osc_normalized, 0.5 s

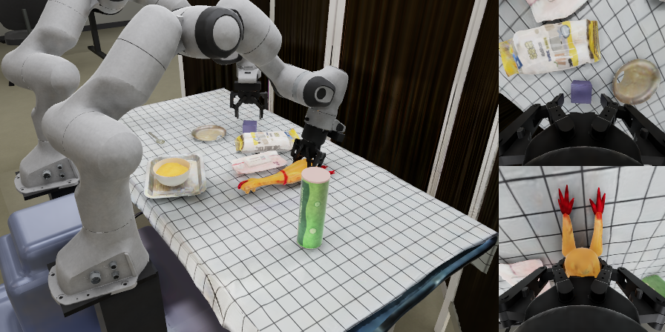R 603 -206 28, -39 -4 -92, -12 -99 10, 63. L 652 156 76, 0 -1 -100, -79 62 0, 78. Camera -143 -1017 700, 48 71 -51, 83 -56 0

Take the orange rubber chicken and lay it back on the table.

[0.001, 0.003, -0.035, 0.004, 0.000, -0.003, 0.46, 0.008, 0.001, -0.008, 0.000, 0.002, -0.017, -0.83]
